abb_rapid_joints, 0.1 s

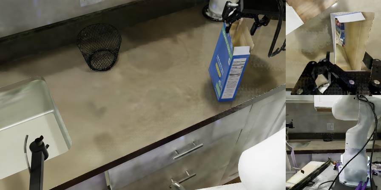R joints 7 -12 -18 -134 2 129 1, 497 -83 243, 11 5 -99, 20 98 8, 76. Camera -243 352 824, 66 -11 -74, -16 -99 0
MoveAbsJ [7.2,-12.1,-18.0,-133.6,1.5,128.8,1.3], vmax, fine, tool0;
g_MoveTo 76.0;

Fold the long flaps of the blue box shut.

MoveAbsJ [7.9,-12.8,-18.6,-134.1,2.3,128.6,0.2], vmax, fine, tool0;
g_MoveTo 76.4;
